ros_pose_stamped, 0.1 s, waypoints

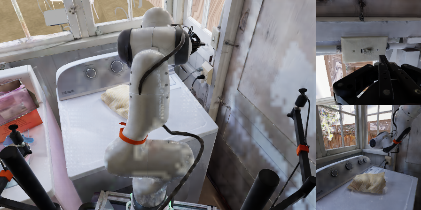R 788 -132 269, 53 -83 -19, -10 16 -98, 0. Camera -377 -92 892, 72 13 -68, 17 -99 0
pose: {position: {x: 0.7882, y: -0.1325, z: 0.2690}, orientation: {x: -0.213, y: 0.742, z: -0.610, w: 0.179}}
gripper: {position: 0.0000}

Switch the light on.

pose: {position: {x: 0.8051, y: -0.1623, z: 0.2632}, orientation: {x: -0.217, y: 0.744, z: -0.606, w: 0.181}}
